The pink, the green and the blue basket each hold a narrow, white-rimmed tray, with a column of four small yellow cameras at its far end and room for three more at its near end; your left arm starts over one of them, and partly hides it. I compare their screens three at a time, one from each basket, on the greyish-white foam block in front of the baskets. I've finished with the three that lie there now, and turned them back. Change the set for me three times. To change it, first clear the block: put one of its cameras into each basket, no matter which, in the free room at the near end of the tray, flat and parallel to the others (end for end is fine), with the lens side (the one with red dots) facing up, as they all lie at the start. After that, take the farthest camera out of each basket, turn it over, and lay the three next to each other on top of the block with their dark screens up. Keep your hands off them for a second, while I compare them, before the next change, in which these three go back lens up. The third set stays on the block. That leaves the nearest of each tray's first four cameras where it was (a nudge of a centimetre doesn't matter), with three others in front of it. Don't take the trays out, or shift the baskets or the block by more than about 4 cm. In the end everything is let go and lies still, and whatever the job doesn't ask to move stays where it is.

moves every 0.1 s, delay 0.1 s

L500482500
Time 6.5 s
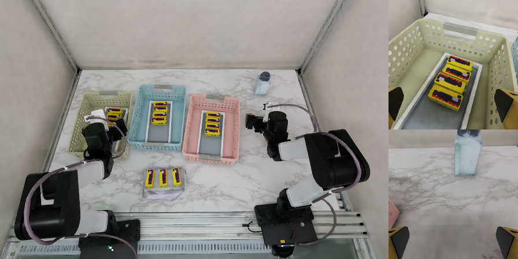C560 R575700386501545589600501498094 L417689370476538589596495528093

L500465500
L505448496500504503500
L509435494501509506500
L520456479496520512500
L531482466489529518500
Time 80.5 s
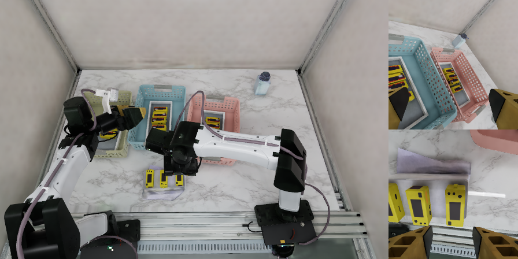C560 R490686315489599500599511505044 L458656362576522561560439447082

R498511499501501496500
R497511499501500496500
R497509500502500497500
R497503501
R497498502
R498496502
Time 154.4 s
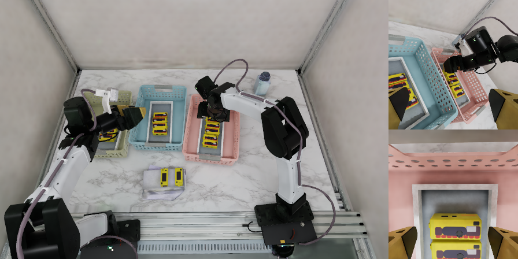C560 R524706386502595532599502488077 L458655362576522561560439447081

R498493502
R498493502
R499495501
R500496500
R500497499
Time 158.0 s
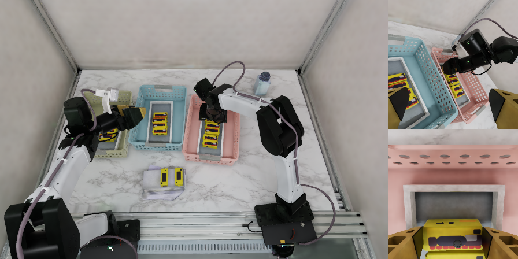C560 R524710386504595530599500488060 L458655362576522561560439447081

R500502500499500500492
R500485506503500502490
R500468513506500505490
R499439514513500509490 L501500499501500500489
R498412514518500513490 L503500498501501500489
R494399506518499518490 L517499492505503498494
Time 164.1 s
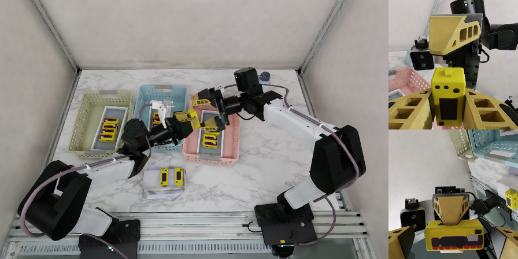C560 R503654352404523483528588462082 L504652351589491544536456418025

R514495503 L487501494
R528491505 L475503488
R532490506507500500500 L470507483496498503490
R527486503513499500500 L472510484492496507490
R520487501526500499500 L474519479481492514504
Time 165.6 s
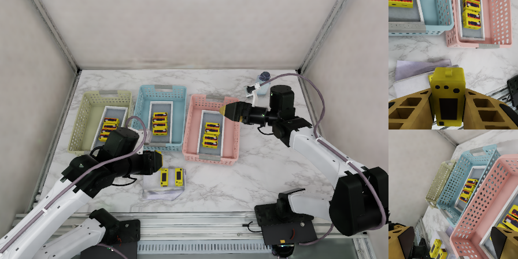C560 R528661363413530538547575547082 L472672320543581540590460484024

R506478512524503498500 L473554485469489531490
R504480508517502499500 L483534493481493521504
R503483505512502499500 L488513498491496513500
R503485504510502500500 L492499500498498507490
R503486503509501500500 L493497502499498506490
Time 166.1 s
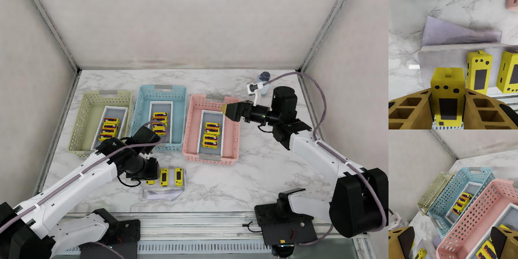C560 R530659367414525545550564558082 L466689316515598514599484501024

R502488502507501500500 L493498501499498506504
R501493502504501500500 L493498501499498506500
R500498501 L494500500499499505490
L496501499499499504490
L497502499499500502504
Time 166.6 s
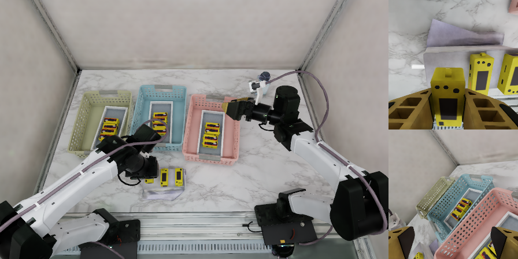C560 R530655367415521548550560562082 L465688316512598514599488503024

hold
L500500500500500500490
hold
L500506501497500502504
L500513501494500504500
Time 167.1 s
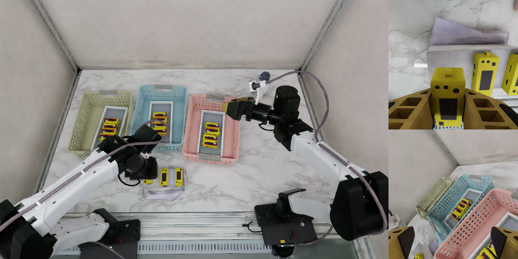C560 R530655367415521548550560562082 L464688316510599513599490503024

L499521501491500506490
L498525500490500507490
L499521500492501506504
L500517501494501504500
L500509502498501501490
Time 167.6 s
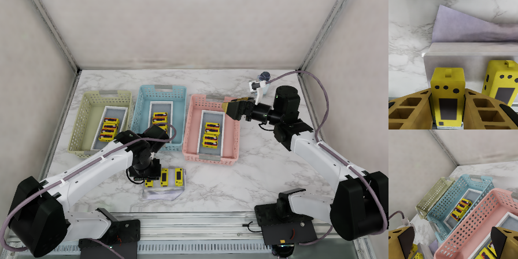C560 R530655367415521548550560562082 L464696315500600500600500504024

L501504503
L501502503501501499504
L501502503
L501502503501501499490
L501502503
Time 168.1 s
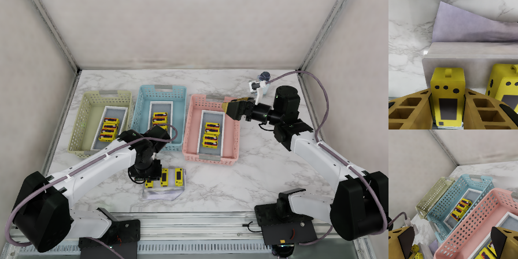C560 R530655367415521548550560562082 L464698315499600498600501504024

L501502502501501499504
L500502501
L499502500500500500514
L499502499499500500511
L498502498499500500507
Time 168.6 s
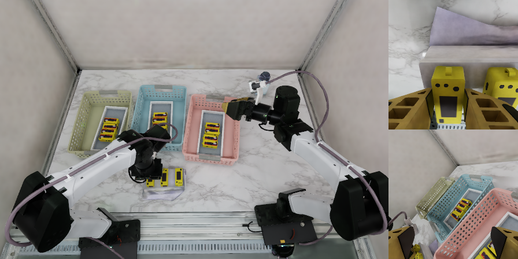C560 R530655367415521548550560562082 L464698316500600500600500503032

L499502498
L499502498
L499502497
L500485498506500495500
L501468500514500489500
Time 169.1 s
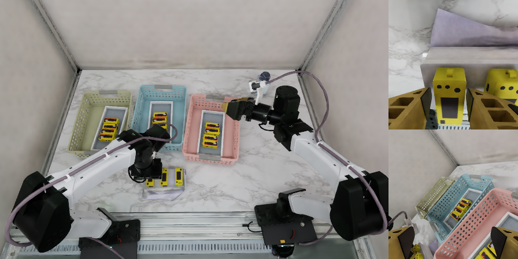C560 R530655367415521548550560562082 L464698316500600500600500503036

L500455502520500485500
L498450503521500484500
L480459505513500490500
L464468507505500496500
L460473507
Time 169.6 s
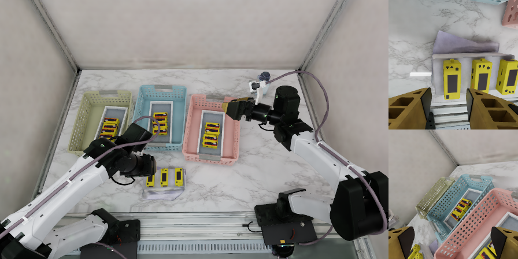C560 R530655367415521548550560562082 L457683319513597522599485506036

L468471505501506498500
L485477500501509497500
L498484496501509497500
L506489495501508497500
L507489497501505496500
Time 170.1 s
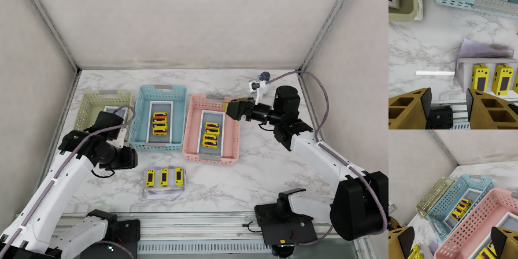C560 R530655367415521548550560562082 L448678322513597521599486505036

L506489498502503496500
L506489499502502496500
L505490500502501497500
L503492500502500498500
L502495500
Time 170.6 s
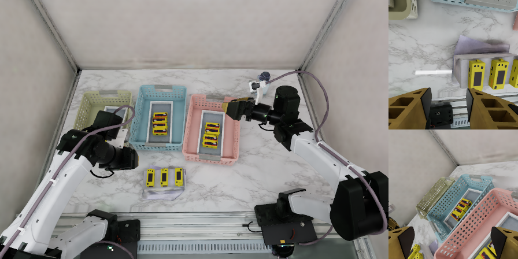C560 R530655367415521548550560562082 L449676321516597521599484502036

hold
hold
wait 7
L506502498501500499509
L512503496502500499509
L528507491503500498505
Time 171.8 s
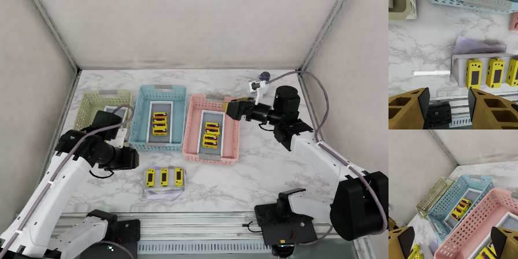C560 R530655367415521548550560562082 L450675320517596522598482501042

L540512488504499497500
L537529489497497502500
L528541495492494507500
L513544504489492511500
L504544507489493513500
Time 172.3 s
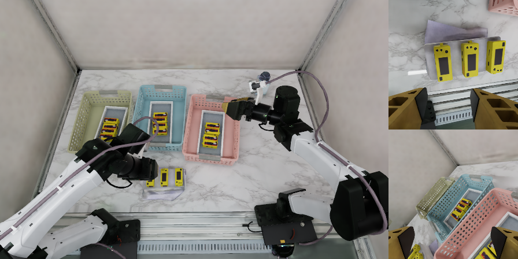C560 R530655367415521548550560562082 L465680314519597517598481496044

L498531507494495510500
L496518504499497507500
L495512502501498505500
L494512501500499505500
L494512500500499504500
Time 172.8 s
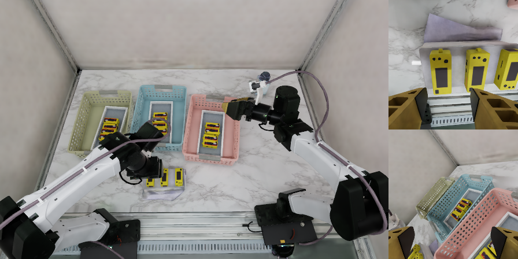C560 R530655367415521548550560562082 L466687315512599510599488503044

L494512500500500504500
L495510500500500504500
L497506500500500503500
L499503501
L499502500
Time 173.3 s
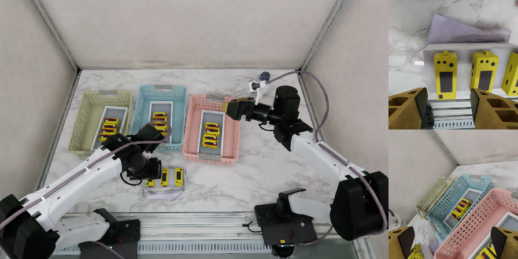C560 R530655367415521548550560562082 L465689315509599510600491503044

hold
hold
hold
hold
L499507499496500502500
L498513498493500505500
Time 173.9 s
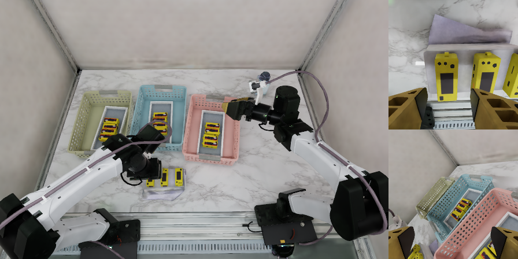C560 R530655367415521548550560562082 L465690316508599510600492503044

L497520497490500507500
L496522497489500507500
L497514498493500505500
L499507499496501502500
L499503498
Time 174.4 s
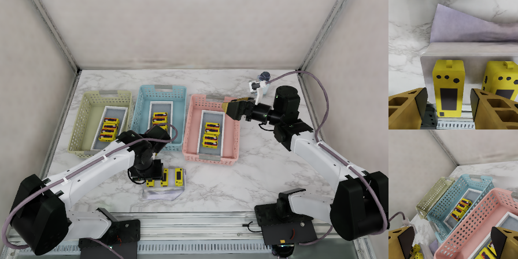C560 R530655367415521548550560562082 L464697315500600500600500503044

L499503499
L500503499
L500503499
L500503499
L500503499
L500503499
L500503499
L500502499498501500473
L500503499498501500473
L500501499499501500487
L500500499499501500493
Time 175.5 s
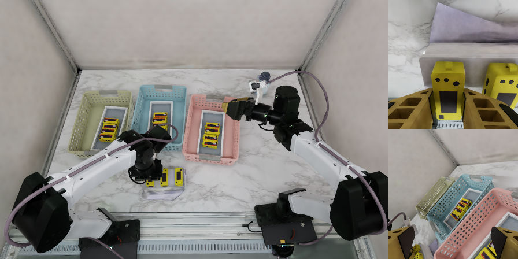C560 R530655367415521548550560562082 L464697315499600499600501503024

L500500499499501500493
L500500499499501500493
R500500500500500500511 L500481499508501493490
R500499500500500500511 L500463500517501487490
R496499500493498502506 L503443504526502479504
R493499499487497504500 L507432508532502473500
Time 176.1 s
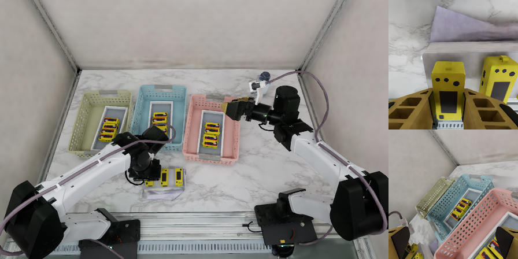C560 R530656367415522548550561562093 L464692315506600508600494502024

R485497499474495508500 L515443517531508471490
R477491499465493513500 L525455525528513471490
R469488496456490517500 L538463537530521468504
R466489492450488519500 L548460545534527464500
R465490490446488520500 L555451550539531459490
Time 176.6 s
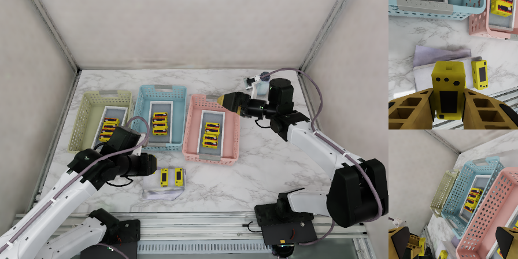C560 R525656368411527537541584537093 L468678321539585535592463486024

R465489488444487520500 L559440552544533456490
R466487487445487520500 L561433552547535455504
R467485488447487520500 L560428550549535454500
R466483483457486517500 L556424545550534455490
R463479478468485515500 L552418541553533454490
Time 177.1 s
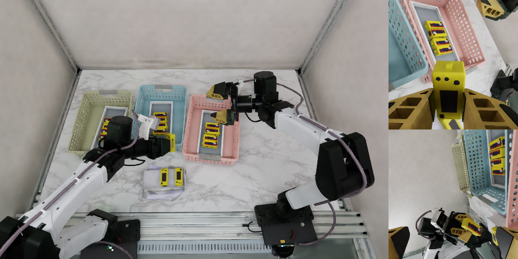C560 R514658366403523511519595474093 L485673340581545539559438448025

R466478475482485511500 L541424531546528460504
R471480476491486508500 L531432521540524466500
R482486484496490505500 L521442509533519473490
R490490492499493504500 L512447500527514480490
R494492498501495503500 L506449494522509486490
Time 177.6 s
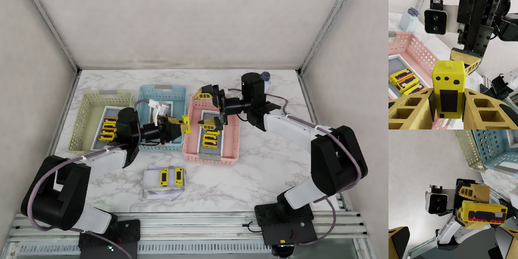C560 R504655358401514495515588454093 L497665352596507528527442423025

R495493499502495503500 L502452492518506490504
R495494499502495503500 L501462494514504493500
R495493499502495503500 L501468495510503495490
R493492495502495503500 L501472496509503495490
R491491490503495502500 L500475497508502496504
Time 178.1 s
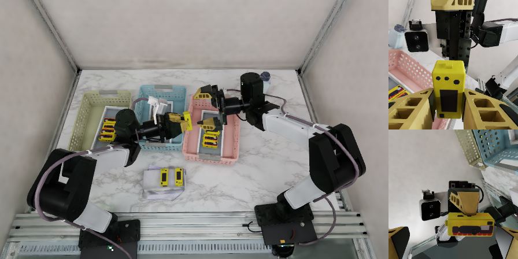C560 R503655358401513493515587454093 L498658351597497523518450415025

R486493480502492502500 L500479498507501497500
R482495473501490501500 L500486498504500498490
R486495478501492501500 L499492499
R492496487501496501500 L500497500500500500504
R499496497
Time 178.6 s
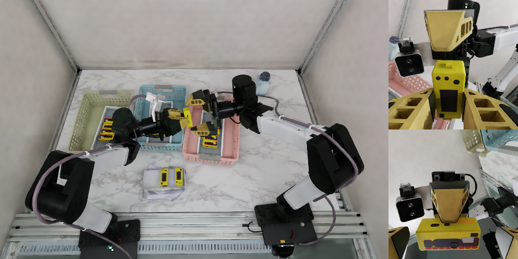C560 R497653350402512482518588456093 L498652350597492521515455412025

R501496500 L500502501499500501490
R501497500 L500503501
R501497500 L500504501
R501497500 L500503501498500501504
R501497500 L500503501
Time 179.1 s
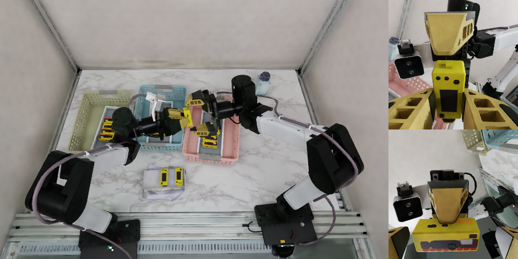C560 R497653350402511482518588457093 L498652350597492521515455412025

R501497500 L500502500499500500490
R501497499
R501498499
R501498500 L500501500500500500504
R501498499
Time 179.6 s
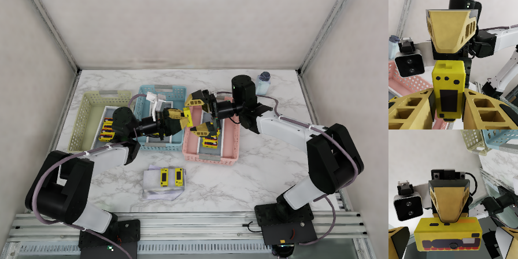C560 R497653350402511482518588457093 L498652350597492521515454412025

R501498499 L500501500500500500490
R501498500
hold
L500501500500500500504
hold
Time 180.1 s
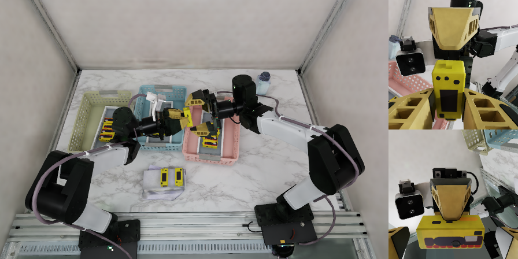C560 R497652350402511482518589457093 L498652350597492521515454412025

L499501500500500500490
R500501500500500500460
R500501500500500500460 L500501500500500500504
R500501500500500500478
R500501500500500499492 L499500501501499500490
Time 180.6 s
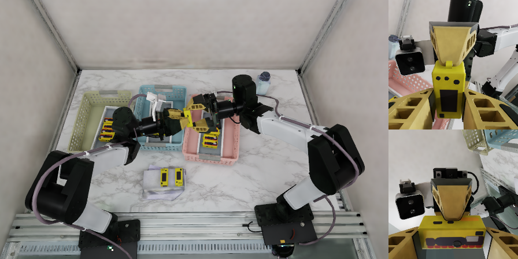C560 R497652350402511482518589457060 L499652350598492520515454412025

R500501500500500499492
R500501500500500499492 L500500501501499500504
L499500501501499500527
L499500500501499500526
L500500500500500500515
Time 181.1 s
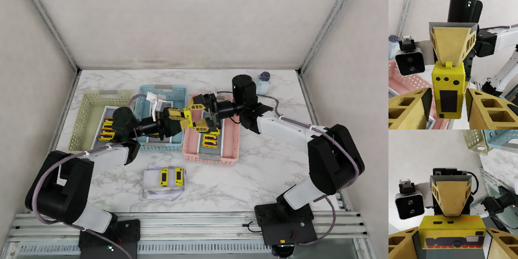C560 R497653350402511482518589457060 L498652350598492520515454412042

hold
hold
R499498501
R513496504 L486502497
R528495506 L472504494
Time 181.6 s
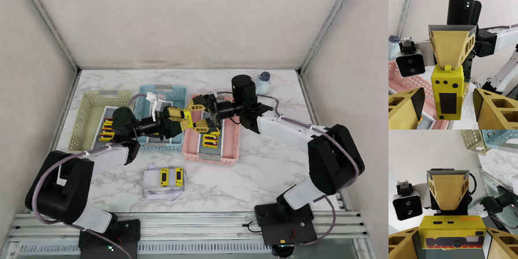C560 R497653350402512482519588457060 L498652350598492521515454412050

R530500504503500496490 L462505496497496502500
R525505500505499491490 L463504496494494503500
R516519492509498479490 L455503505487487506500
R514534488512500468490 L445510514480480509500
R517550488515503457490 L434519522473473511500
